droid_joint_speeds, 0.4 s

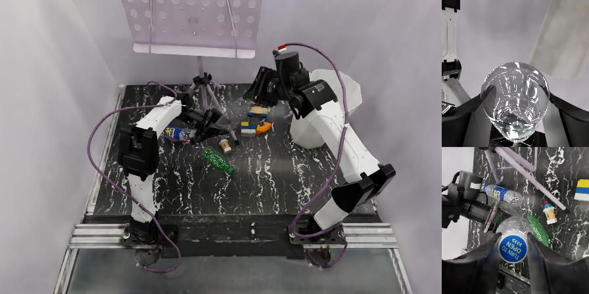R joints 29 93 108 -49 -6 39, 363 -58 356, 68 48 -55, 13 -82 -56, 30. L joints -19 116 98 -68 64 -109, 338 22 218, -25 -86 -44, 96 -16 -23, 53. Camera -182 25 950, 51 2 -86, 0 -100 -2

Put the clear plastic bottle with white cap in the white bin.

[0.01, 0.00, 0.00, 0.00, 0.00, 0.00, 1.00, 0.00, 0.00, 0.00, 0.00, 0.00, 0.00, 0.87]
